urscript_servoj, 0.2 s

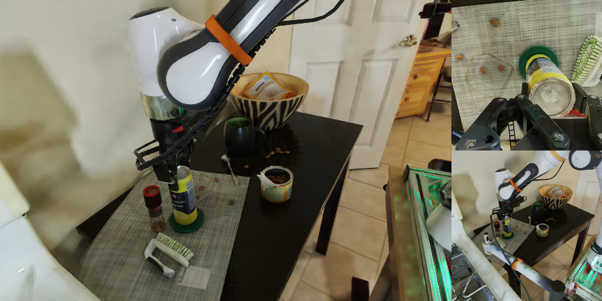R joints 23 24 -7 -109 3 133 9, 598 179 138, -2 -1 -100, -9 100 -1, 58. Camera 281 588 537, 37 -75 -54, -91 -41 -4
servoj([0.3984, 0.4226, -0.1160, -1.9033, 0.0507, 2.3192, 0.1546])
rq_move(88)

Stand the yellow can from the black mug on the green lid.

rq_move(25)
